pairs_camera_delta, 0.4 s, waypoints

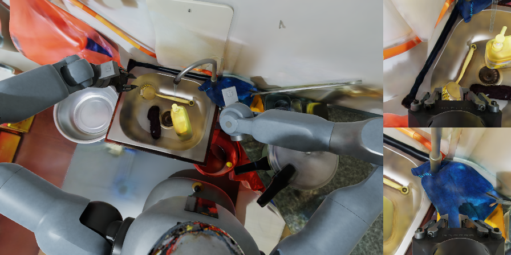R 154 -83 1007, 8 -20 98, 96 -23 -13, 20. L -223 -181 1001, 38 -7 92, 20 98 -1, 33. Camera 1061, 0 -22 -98

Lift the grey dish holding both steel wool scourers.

R: position x=+148 y=+9 z=+4 rotation rx=-8.3 ry=+5.5 rz=+13.4 grip=-1 | L: position x=+0 y=+0 z=+0 grip=-1
